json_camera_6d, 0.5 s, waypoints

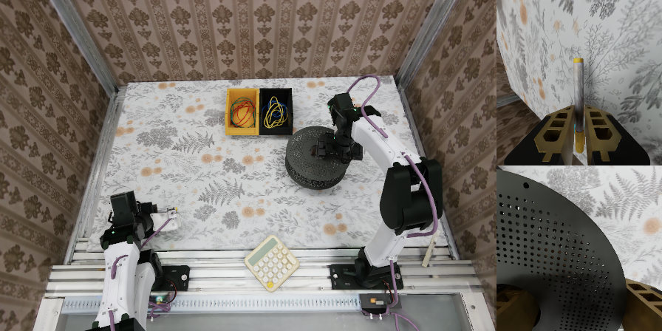R 279 -33 980, 8 33 94, 99 10 -12, 78. L -291 150 970, 8 -10 99, 16 98 8, 11. Camera 952, -3 -49 -87
{"right": {"position": [0.279, -0.033, 0.980], "rotation": [0.132, -0.940, 0.314, 0.988, 0.098, -0.121], "gripper": 0.078}, "left": {"position": [-0.291, 0.150, 0.970], "rotation": [0.984, -0.151, -0.097, 0.160, 0.984, 0.084], "gripper": 0.011}}

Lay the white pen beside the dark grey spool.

{"right": {"position": [0.133, -0.028, 0.997], "rotation": [-0.138, -0.939, 0.314, 0.990, -0.135, 0.033], "gripper": 0.055}, "left": {"position": [-0.171, 0.014, 1.018], "rotation": [0.906, 0.230, -0.356, -0.216, 0.973, 0.079], "gripper": 0.000}}
